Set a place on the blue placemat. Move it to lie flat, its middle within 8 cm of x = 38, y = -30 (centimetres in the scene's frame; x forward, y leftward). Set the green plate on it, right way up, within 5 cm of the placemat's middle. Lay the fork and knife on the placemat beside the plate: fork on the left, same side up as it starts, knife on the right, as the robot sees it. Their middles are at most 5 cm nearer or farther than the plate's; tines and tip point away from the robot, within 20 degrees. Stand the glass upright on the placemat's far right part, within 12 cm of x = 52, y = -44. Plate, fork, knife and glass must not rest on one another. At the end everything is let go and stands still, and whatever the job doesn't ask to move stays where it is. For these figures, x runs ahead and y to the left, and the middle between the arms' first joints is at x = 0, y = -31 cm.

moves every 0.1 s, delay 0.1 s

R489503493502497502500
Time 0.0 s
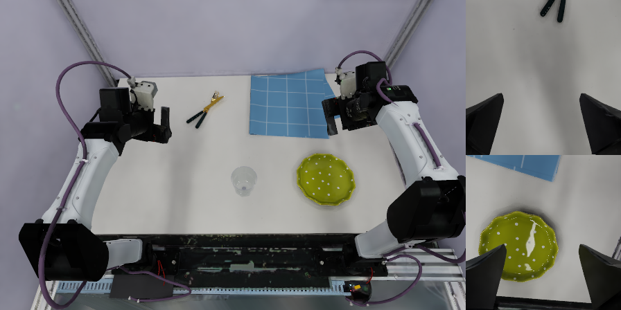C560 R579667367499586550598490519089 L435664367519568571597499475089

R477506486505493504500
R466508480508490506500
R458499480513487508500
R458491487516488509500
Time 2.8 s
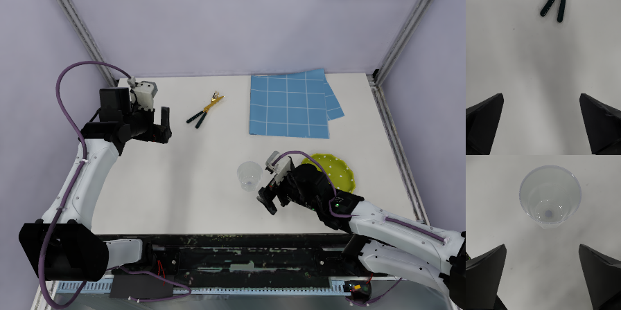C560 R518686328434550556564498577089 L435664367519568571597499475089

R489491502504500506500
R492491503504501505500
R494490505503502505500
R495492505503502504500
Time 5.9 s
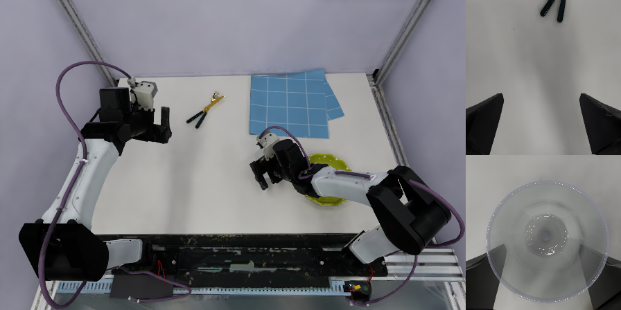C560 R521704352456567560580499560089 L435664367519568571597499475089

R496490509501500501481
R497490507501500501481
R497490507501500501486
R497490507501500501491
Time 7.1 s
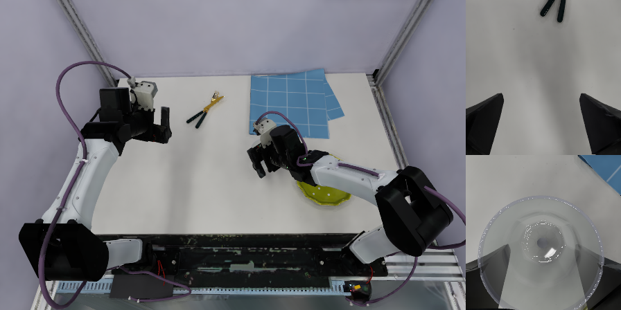C560 R518691357455565562580499560079 L435664367519568571597499475089

R504497493
R504503493497499498490
R502500496
R501498497
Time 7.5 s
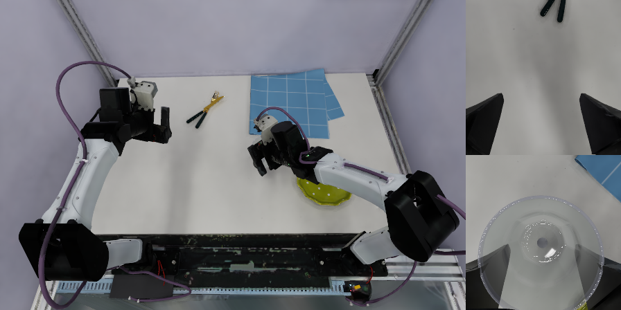C560 R519689356456566561580499560079 L435664367519568571597499475089

R500496499
R500496500
R499495500
R499495500
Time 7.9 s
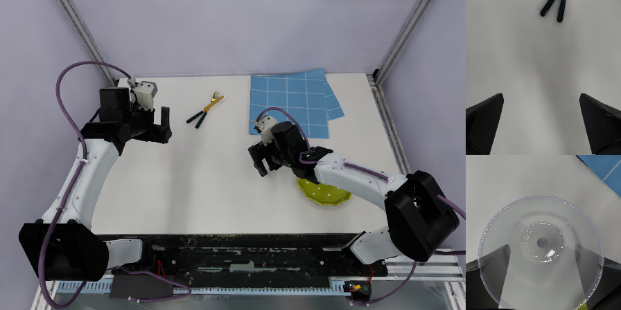C560 R519690356456567560580499560079 L435664367519568571597499475089

R500496500
R500498500
hold
hold
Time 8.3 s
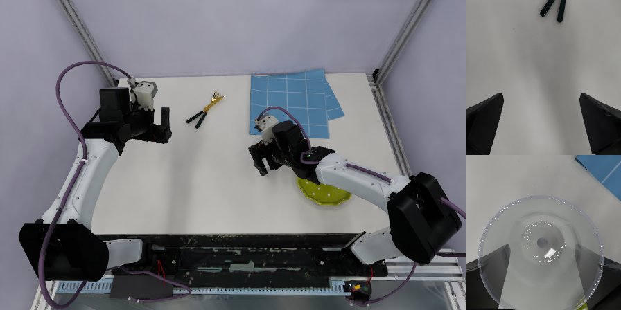C560 R519688355456566560580499560079 L435664367519568571597499475089

hold
R494501486500497500490
R488502472500493500490
R489502472500493500490
R487506463499492499490
R488510460498492498490
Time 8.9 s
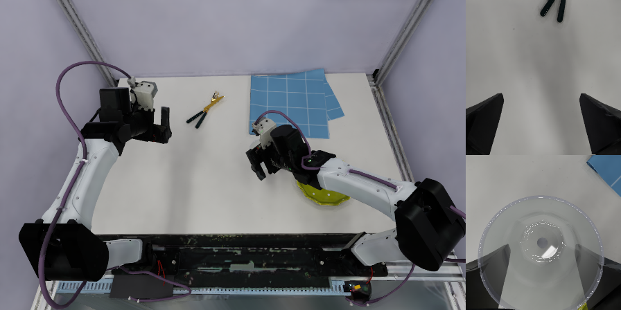C560 R516685351451564559577499564079 L435664367519568571597499475089

R486514453498490497490
R489514459497492497490
R491513462497493497490
R493513463497494497490
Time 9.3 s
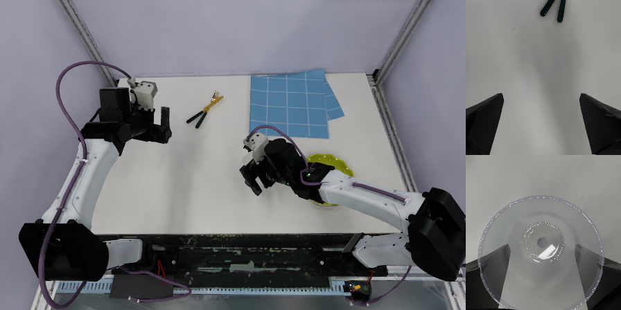C560 R509685339443563553567499574079 L435664367519568571597499475089

R491514456498493497490
R493514461498494497490
R493515462498495497490
R494518465498495496490
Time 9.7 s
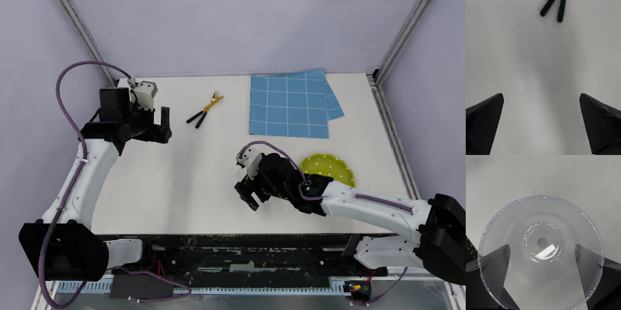C560 R504685327438563546559499581079 L435664367519568571597499475089

R494520463498495496490
R495518469498496497490
R500523482498499497490
R503526493499502498490
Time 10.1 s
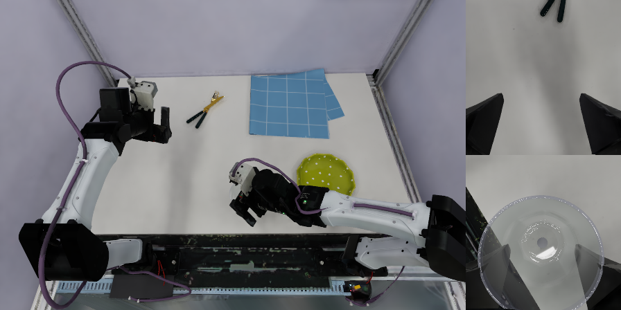C560 R501688316435565540551499586079 L435664367519568571597499475089

R504529496500503498490
R502529497500503498490
R501525498500503499490
R500523499
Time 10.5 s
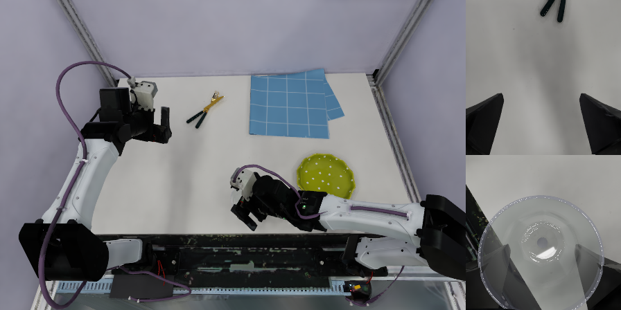C560 R502692315436565540552499586079 L435664367519568571597499475089

R501521500
R501522500
R502523499499502498490
R503524499499502498490
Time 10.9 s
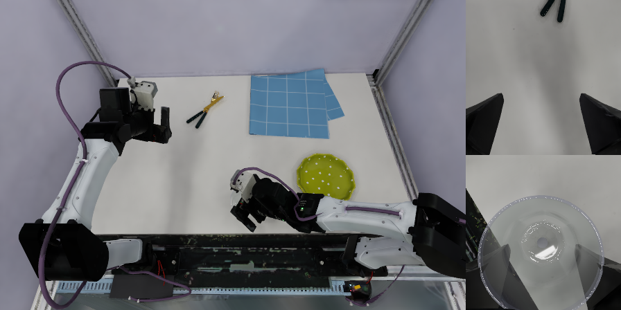C560 R501695315435564540552499586079 L435664367519568571597499475089

R503521499499502497490
R503518499499502498490
R503515499499502498490
R503514499499502498490
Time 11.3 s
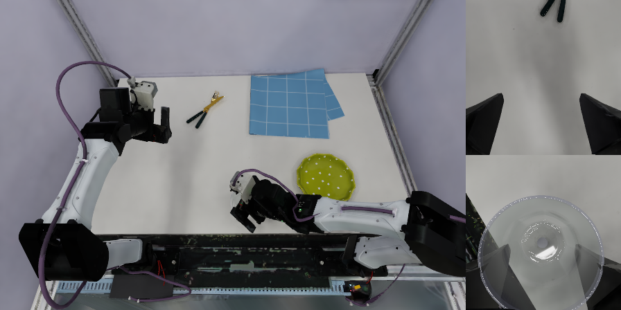C560 R501697315435564540552499586079 L435664367519568571597499475089

R504515498499502497490
R505516498499502497490
R505515498499502497490
R503509498
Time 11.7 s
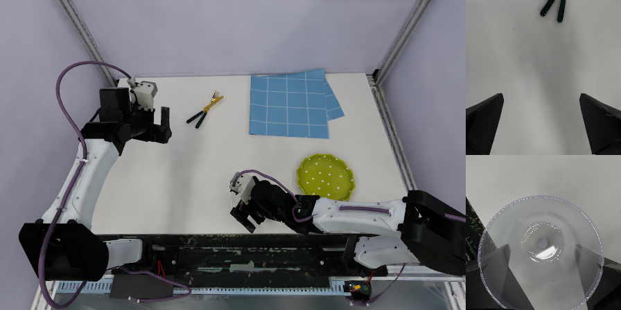C560 R501699315436565540552499585079 L435664367519568571597499475089

R500502499
R498498501
R499498501
hold
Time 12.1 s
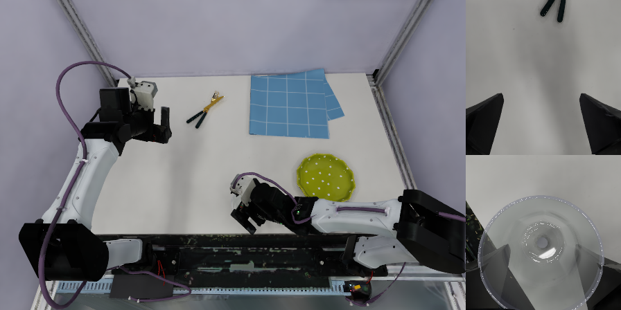C560 R502701315437566541553499585079 L435664367519568571597499475089

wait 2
R500505500
R500510500
R500510500500500500514
R501508499500500500511
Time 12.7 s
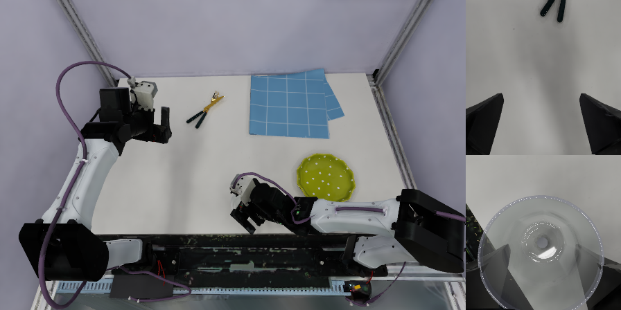C560 R502702315437566541553499584079 L435664367519568571597499475089

R501503500500500500510
hold
R503504498
R504505498
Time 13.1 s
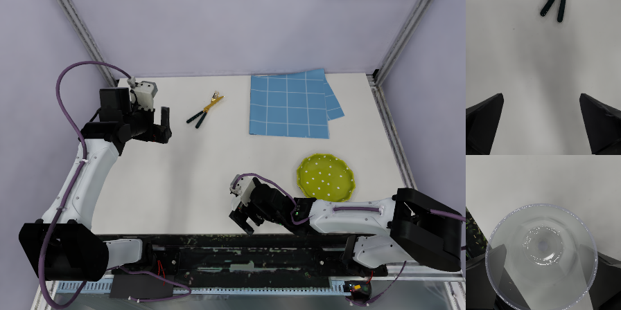C560 R501702315436565542554499584089 L435664367519568571597499475089

R504505498
R508493495501500502500
R512481493503500506500
R514468491505500510500
R512457491507500514500
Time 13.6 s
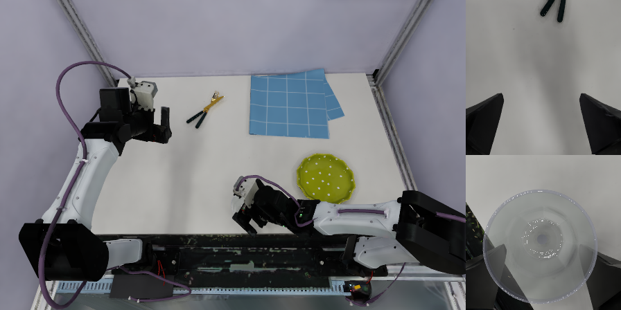C560 R504701314435563542554499584089 L435664367519568571597499475089

R512457491507500514500
R516464490506500512500
R521473491503500505500 L511504506499500499460
R526478492500500499500 L522508512498499497460
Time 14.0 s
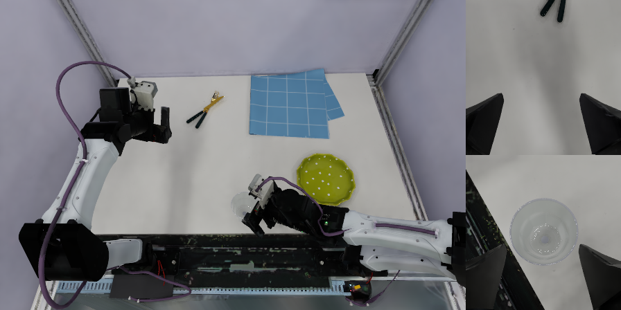C560 R506688312426548546553501585089 L435664367519568571597499475089

R529489493496500491500 L533513518497498496462
R531496495493500484500 L538513524497497495489
R529496497491499482500 L537507529499495494493
R531497500489500484500 L537501532501494494500
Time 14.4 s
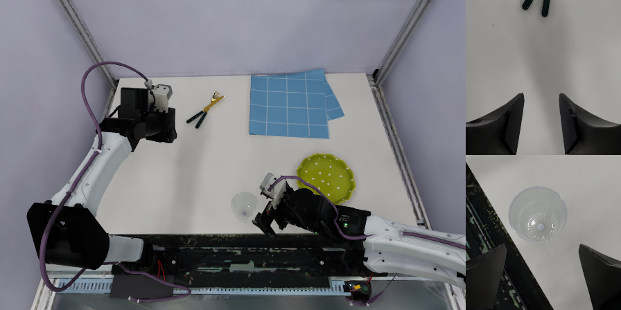C560 R514682310428551547555501584089 L445671369521574564596495473041

R534500501488499486500 L538498534502494493500
R537501502486499488500 L539499533502494493500
R526499498490497492500 L527496526503494494500
R525496502489497496500 L527498526503494494500
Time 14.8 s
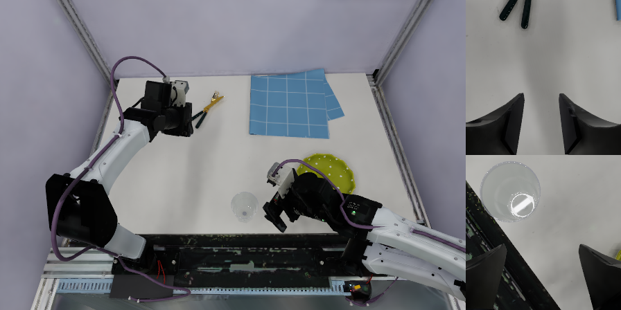C560 R524683314439565545561503579089 L456675376523575562596490475040

R527496507488498499500 L529498526502494494500
R533495515485501501500 L537499532502495494500
R523493510489499502500 L531499526502496495500
R518495505488495502500 L531501524501496494500
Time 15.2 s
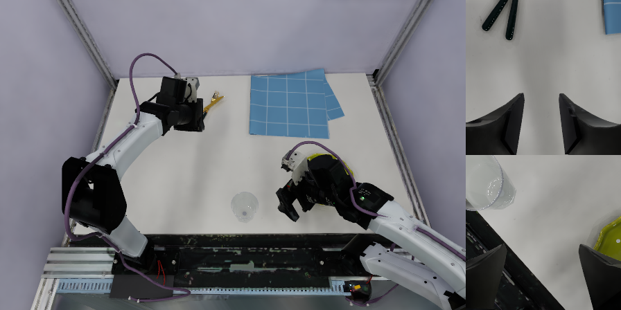C560 R535684320444572542568510572089 L465678381524576561597486478040

R517496504487494503500 L531500525501495494500
R524495513485498504500 L538500530501495493500
R517493509489498504500 L531500524502496495500
R516493505489496505500 L531503522501496495500
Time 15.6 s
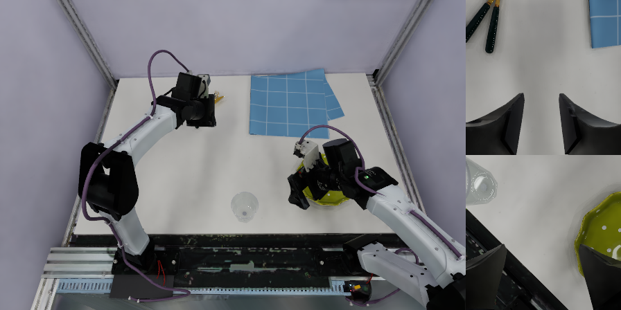C560 R544686325447577536573520566089 L474682387526576559596482481040

R517493505488496505500 L531502523500495494500
R525493512485499505500 L538501530500495493500
R518494508489498505500 L530501522500496495500
R517494503489497505460 L530506518498496495500
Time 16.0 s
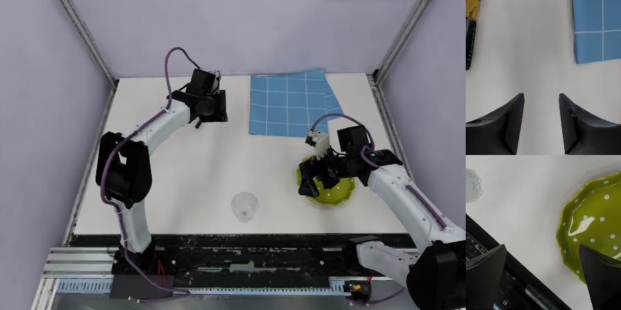C560 R552687331447580529576529559089 L484684393529576558596477483040

R520494503488498506460 L531507517498496495500
R527494509485501506460 L538506523498496495500
R521494507489501506485 L529506516498497496500
R520494502488500506489 L529510514496497497500
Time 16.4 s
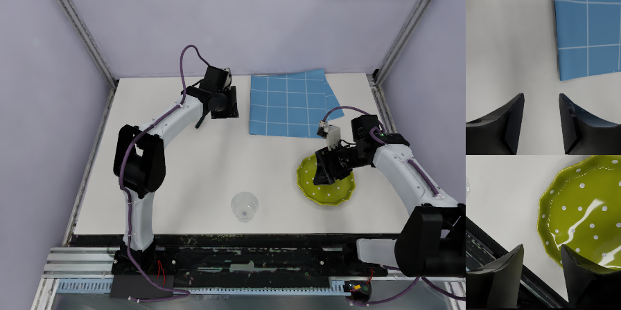C560 R562688335448583522579536550042 L494687399531576558595472485040

R522493501487500507500 L529510514496496496500
R528493507485502507500 L535508521496496495500
R535496509483504507500 L535511517496496495500
R533496506482504507500 L531512511495497496500
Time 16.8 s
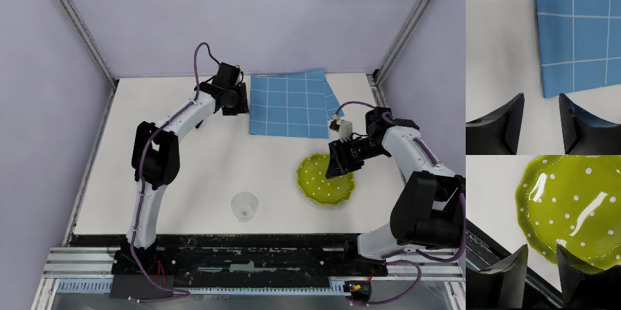C560 R572690340448584515581542541036 L503691405533576557594468488040

R532494504482504507500 L525511507495497497500
R532494503482504507500 L516504504496498498500
R530494500482504506500 L508500501497498499500
R525494497483503506500 L503499497
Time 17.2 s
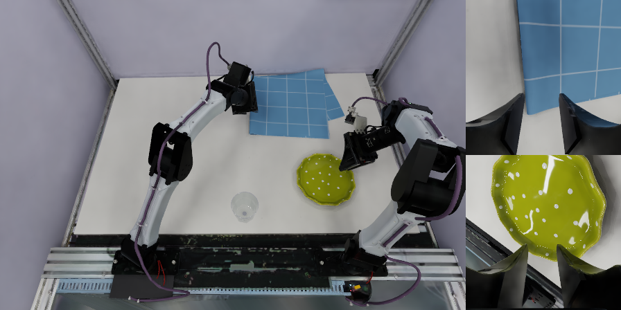C560 R584692346447584508582550528036 L510694409534577555593466490040

R520493495485503505500 L502498498
R510490491488501505500 L503498499
R508489491489501505500 L503498500
R506489491490501505500 L503499500
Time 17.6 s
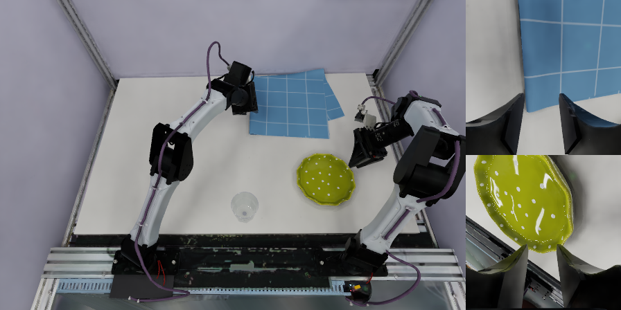C560 R592693349446584501583552519036 L510694408533577554594466492040

R507490493491501505500 L503500499
R506491492491501505500 L502501499
R505490492491501506500
R504489493492501506500
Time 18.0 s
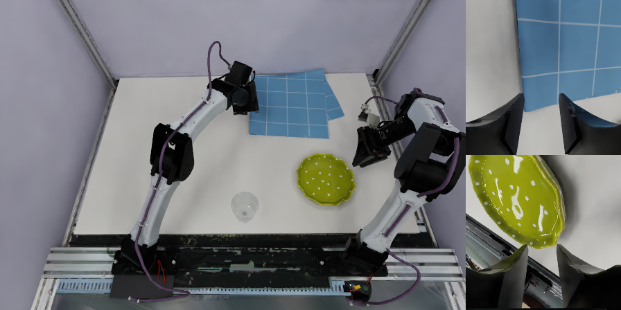C560 R596694350446584498583553515036 L511694408533578554593465492040

R504490493492501506500
R503489492492501505500
R500489491493500505500
R497488490494500505500
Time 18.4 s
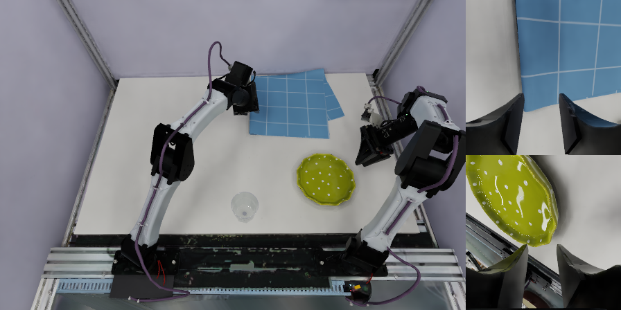C560 R598694351446584497583554512036 L511694408533578553593465492040

R495488489495500506500
R495488490495500506500
R495489490495500506500
R495489490495500505500
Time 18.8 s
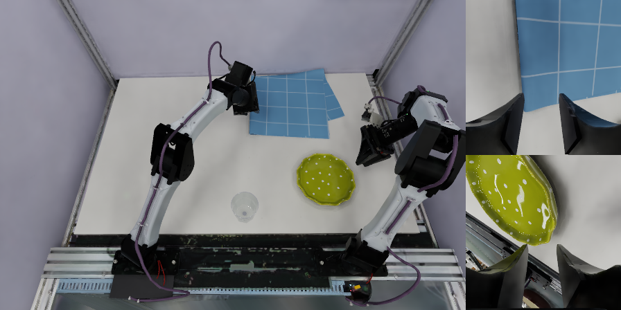C560 R599694350446584496583554512036 L511694408533578553593465492040

R495490491496500505500
R495491492497500505500
R495493494497500504500
R496496497498500503500
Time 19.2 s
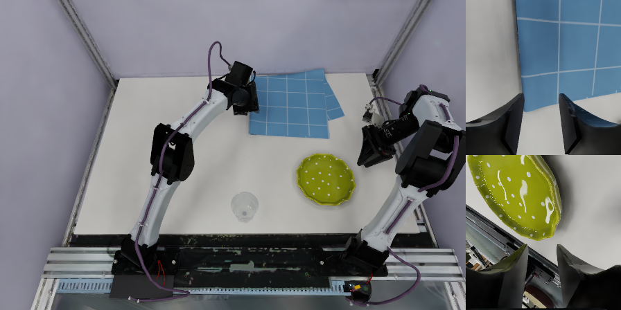C560 R598692349444583493582556510036 L511694408533578553593465492040

R496498499
R497500500
hold
hold
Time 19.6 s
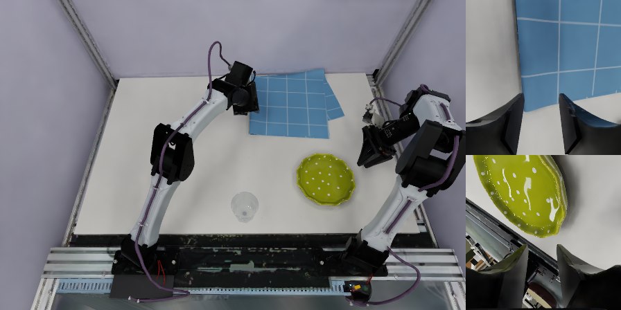C560 R598691348442581492581558509036 L511694408533578553593465492040

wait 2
R498513498 L498513499498500501500
R496526496 L497526497496500502500
R493536494 L496535496495500503500
R494539495 L496543494493500504500
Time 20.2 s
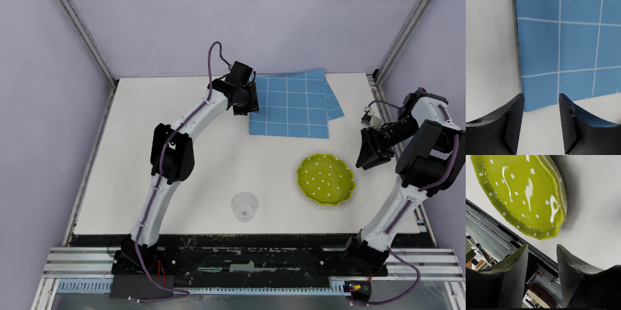C560 R597695346441580491580559508036 L511695408533578553594466492040

R495534501503500498500 L496543493493500504500
R495530504504501498500 L496539494494500504500
R495528505503501498500 L496534494494500503500
R494528503 L497530495495500503500
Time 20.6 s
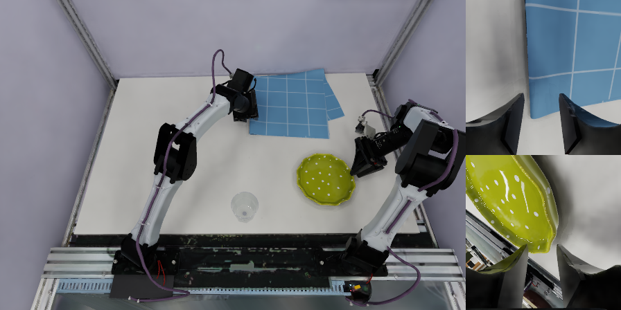C560 R595703345441581491580559509036 L510704406531582549595468494040

R495521503 L497525496496500502500
R496515502 L498519496497500502500
R498508502500501499465 L498511498499500501460
R498506501500501500465 L499508498499500501460
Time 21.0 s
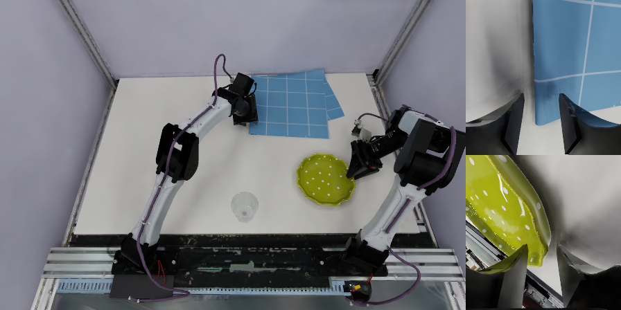C560 R594708345442581492580558510030 L510709406529584546595470495033

R498505500499501500477 L498508498499500501474
R497504499499501500493 L498508498499500501493
R497504499499501500493 L498508498499500501493
R497503499499501500493 L498507498499500501493
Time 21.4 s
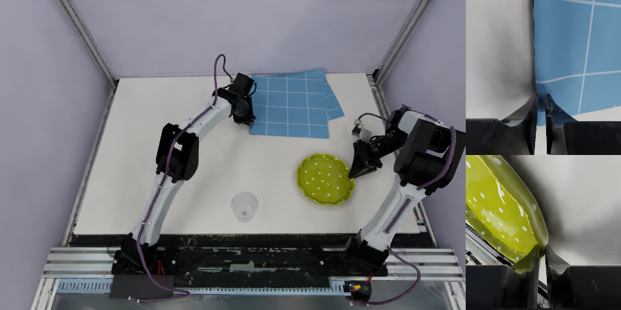C560 R594709346442581493581558509008 L510709406529584546595470495008

R498491499 L498500498
R498482499 L499494499
R499474500 L499491499
R499474500 L499491499
R500468499 L499489499
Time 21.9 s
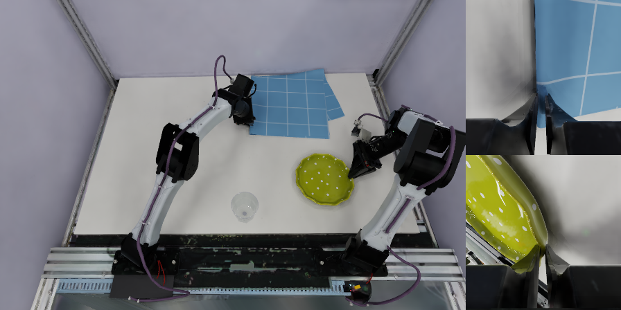C560 R594709346442581493581558509008 L510710405529584546595470495008

R500464499 L499488499
R499460498 L499487499
R498458496 L499488499
R497458494 L499489499
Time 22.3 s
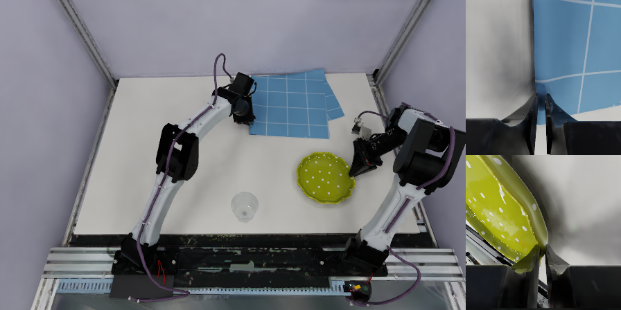C560 R595708347444582493582557510008 L510708405529584546595470495008

R496457493 L499489499
R496456494 L499489499
R496456494 L499490499
R496458494 L499491499
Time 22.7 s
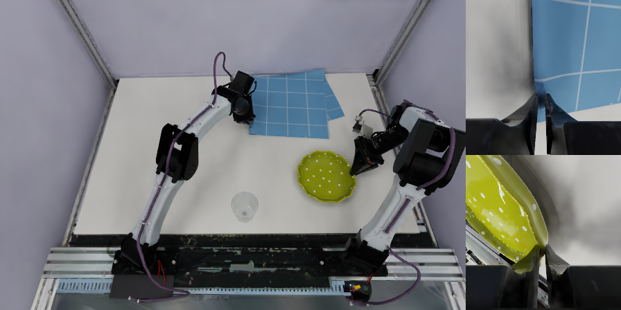C560 R595705347444582492582557510008 L510707405529584546595470495008

R496462493 L499492499
R496464493 L499493499
R496466493 L499493499
R496466493 L499493499
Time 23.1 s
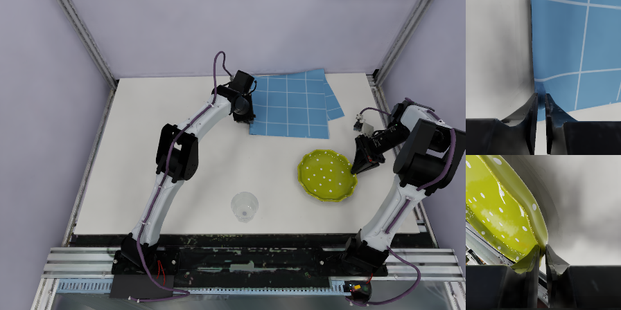C560 R595703347444582492582557510008 L510707405529584546595470495008

R496466494 L500494499
R496468494 L500497499
R495476492499501503493
R494487490496501504493 L499502500
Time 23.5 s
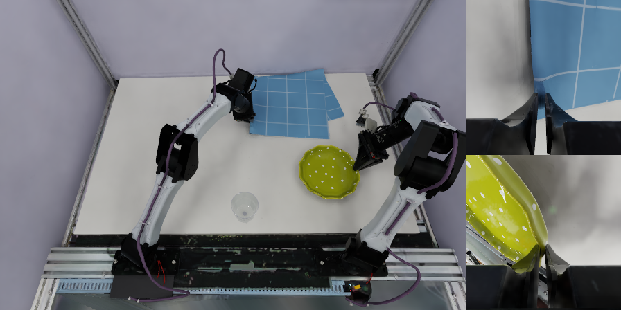C560 R595697348445584496583555512008 L510705405529584546595470495008

R494496490495501504493
R495500494496500504493
R496502498498500503493
R497504500
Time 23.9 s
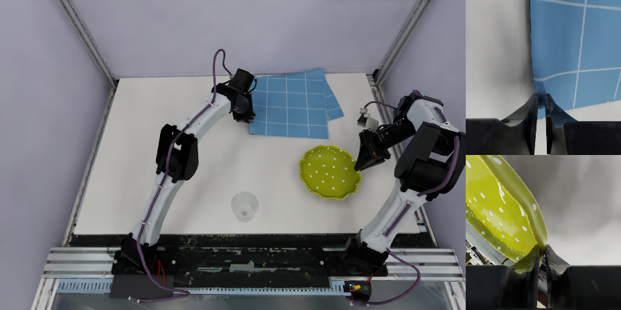C560 R594694346444582493582557510008 L510705405528584546595470495008

R498504501
R499504501
R499504501
R499505501
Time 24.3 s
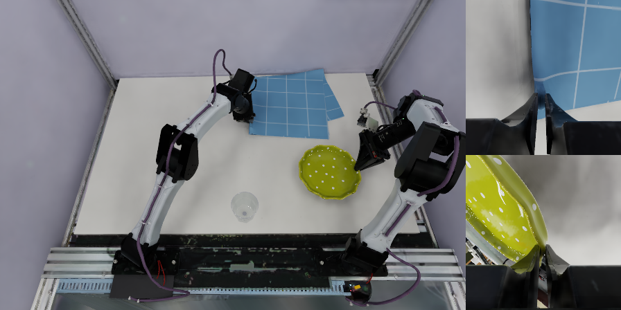C560 R594694346443582493581557510008 L510705405528584546595471495008

R500505501
R500504500
R500503500
R500501501
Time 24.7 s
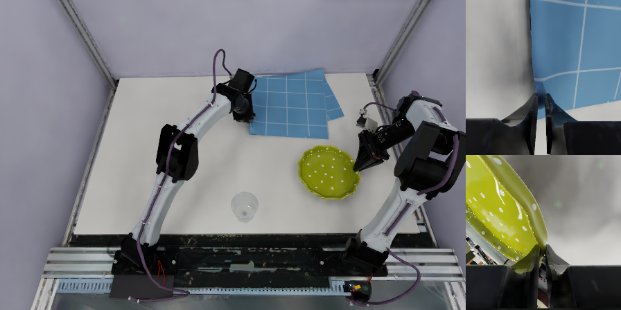C560 R593694346442581492581558509008 L510705405528584546595471495008

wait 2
R489501504 L494500488
R477501507501501500493 L487501476
R465500511500503500493 L481500463500499499493
R456497513500504500493 L481480464504499497492
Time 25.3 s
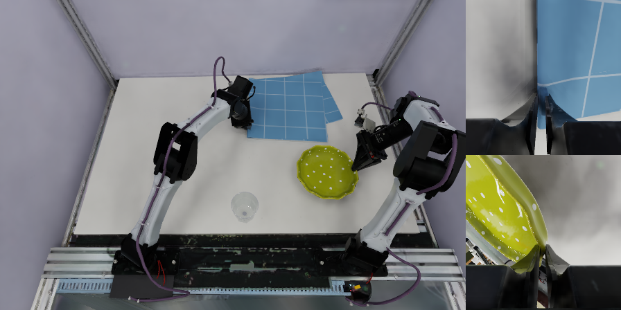C560 R591696346442581492581558510008 L506711400526587543596473497008

R461493514501505499493 L485481469504499497492
R462491515503507499493 L487481472506499496493
R462489517504508499493 L488482472506499496493
R465488516504508499493 L489482473506499496493
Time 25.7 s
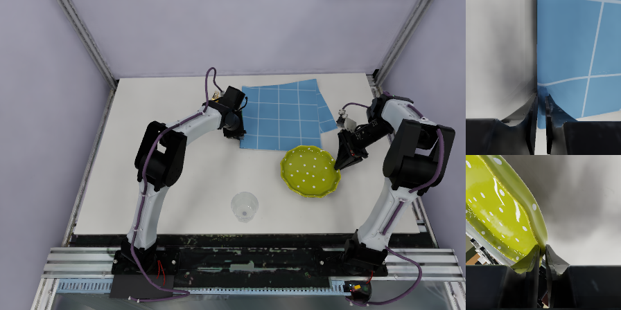C560 R578698349442581489580559508008 L499711388525587542596473497008

R461488519505507499493 L488483469505499497493
R458488520505507500493 L488484468505499496493
R463489519505507500493 L489484470505499496493
R460488520506507501493 L488484468505499496493
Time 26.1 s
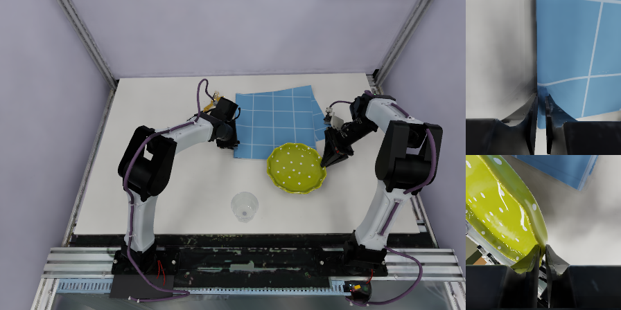C560 R567698352443582489582557506008 L493711378525587543596473498008

R459487522506508501493 L487485467505499496493
R462487522507508501493 L488487469505499497493
R459486523507507502493 L487487468504499497493
R457486526508507502493 L486488468504499497493
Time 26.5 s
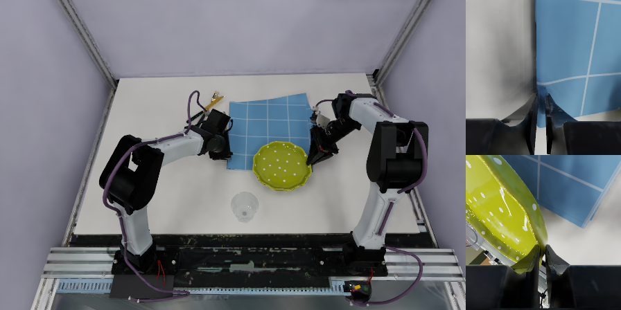C560 R556698354445582488583556502008 L488710367525586544596473499008

R461486526509507503493 L486491469504499497493
R459486529510507503493 L482492466503499497493
R458487533510507503493 L481493467504499497493
R462488534510507503493 L482494470503499497493
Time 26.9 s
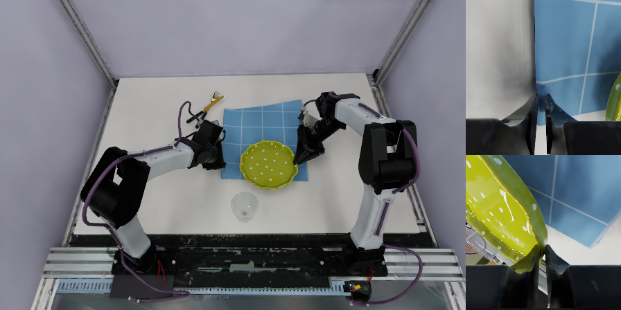C560 R545698355445583488584555499008 L482709357525586545596472500008

R465492534511506504493 L481495470503499498493
R471499532510506504493 L482495474503499498493
R476503530509505504493 L481497474502499498493
R479502529509505503493 L484498479
